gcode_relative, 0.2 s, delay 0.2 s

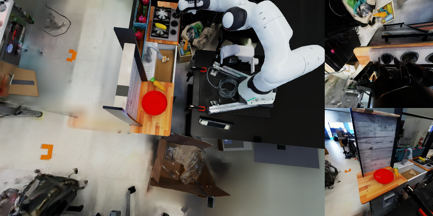R 509 -634 30, 32 -10 -94, 7 99 -9, 54. Camera 507 392 1144, 1 -21 -98, -99 -13 2

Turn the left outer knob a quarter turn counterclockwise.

G91 G1 X1.4 Y8.0 Z30.7 A0.2 B0.4 C-0.7 S53.1
